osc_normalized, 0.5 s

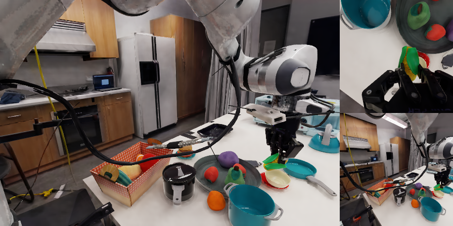R 690 -155 130, -3 3 -100, 57 82 0, 31. Camera 117 -318 433, 60 75 -26, 78 -63 -3

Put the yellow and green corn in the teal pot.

[-0.265, 0.005, 0.067, -0.004, 0.003, 0.573, 1.00]
